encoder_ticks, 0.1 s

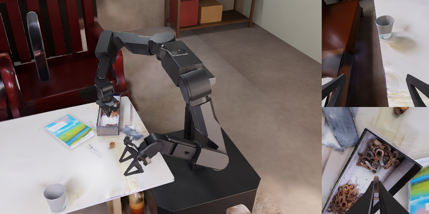R joints -78 48 109 -106 -51 39 56, 441 -210 104, 0 2 -100, 95 30 1, 7. L joints -11 -17 10 129 12 -2 -61, 465 299 183, 85 7 -53, -1 -99 -15, 99. Torso joints 220. Base. Camera 650 1353 1214, -26 -78 -56, -95 31 0
1161,2597,3293,837,1473,2492,2690,7,1917,1854,2163,3515,2188,2029,1355,99,220,0,0,2048

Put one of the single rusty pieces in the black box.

1161,2639,3297,847,1518,2542,2644,1,1917,1854,2163,3515,2188,2029,1355,99,220,0,0,2049
